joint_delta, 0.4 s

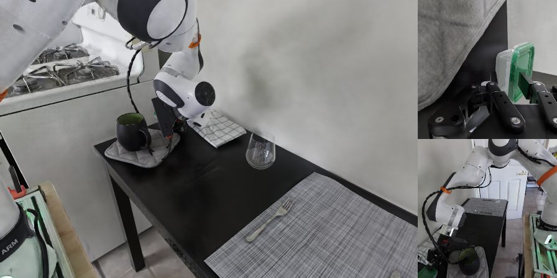R joints -16 51 41 -111 71 159 -50, 569 348 30, 12 79 -60, 10 59 80, 32. Camera 109 -438 507, 54 65 -54, 77 -64 0

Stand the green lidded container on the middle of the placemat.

R509504496508498504503501
